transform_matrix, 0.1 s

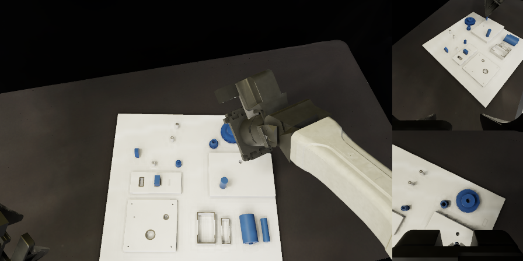R 388 -171 89, 43 9 -90, 20 -98 0, 10. L 298 252 170, 38 -62 -69, -86 -52 0, 74. Camera 141 20 744, 44 -14 -89, -25 -97 3
right matrix: 0.879 0.203 0.432 0.388 0.182 -0.979 0.090 -0.171 0.442 0.000 -0.897 0.089; gripper: 0.010
left matrix: 0.357 -0.855 0.375 0.298 -0.585 -0.518 -0.624 0.252 0.728 0.004 -0.685 0.170; gripper: 0.074

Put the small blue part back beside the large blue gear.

right matrix: 0.875 0.207 0.437 0.392 0.184 -0.978 0.097 -0.173 0.448 -0.004 -0.894 0.078; gripper: 0.000
left matrix: 0.356 -0.856 0.375 0.298 -0.585 -0.517 -0.625 0.252 0.729 0.003 -0.685 0.170
